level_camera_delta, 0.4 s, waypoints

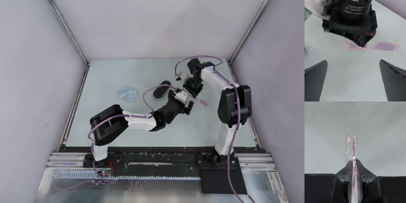R 239 765 492, -8 99 13, 63 -5 78, 4. L 163 696 425, 61 12 78, 79 -5 -61, 84. Camera 854, -2 86 51, 100 3 0

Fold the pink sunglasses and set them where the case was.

R507531465548506461496 L347521526485498518501
